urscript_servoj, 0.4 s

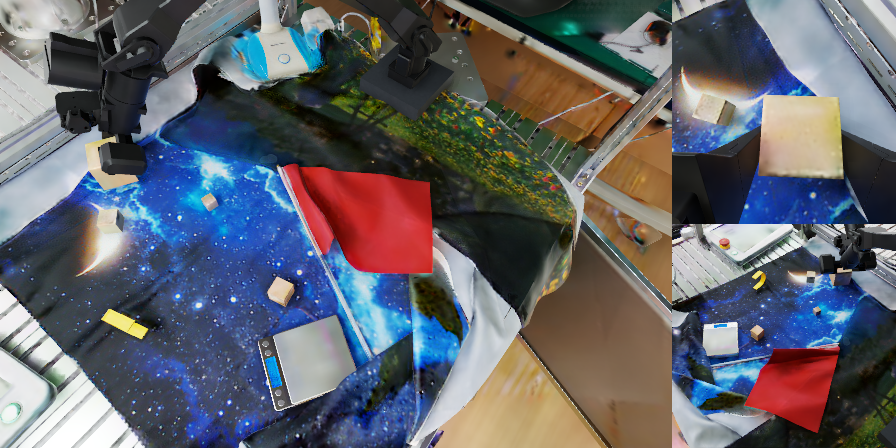R joints -28 140 109 -28 1 2, 518 -276 61, 45 -26 -85, -51 -86 0, 56. Camera 654 298 653, -40 -28 -87, -61 79 3
servoj([-0.4827, 2.4381, 1.9084, -0.4967, 0.0235, 0.0428])
rq_move(90)

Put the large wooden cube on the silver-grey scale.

servoj([-0.4827, 2.4103, 1.9479, -0.5628, 0.0234, 0.0428])
rq_move(115)
